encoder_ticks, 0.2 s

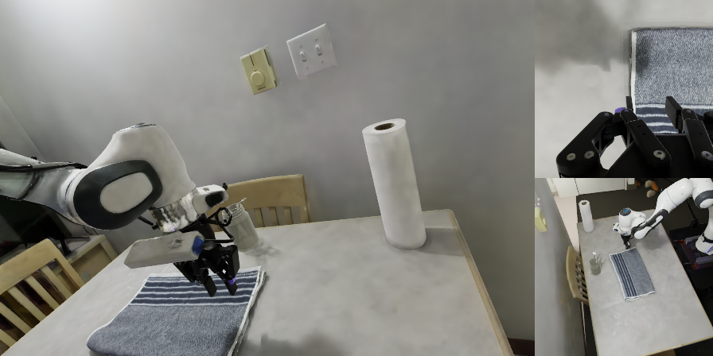R joints 3 32 -14 -107 10 138 -25, 620 -122 100, -2 -1 -100, -10 99 -1, 45. Camera 313 -486 439, 82 46 -33, 35 -87 -35
2080,2416,1883,826,2166,3619,1769,45

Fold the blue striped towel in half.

2074,2419,1887,833,2180,3625,1754,45
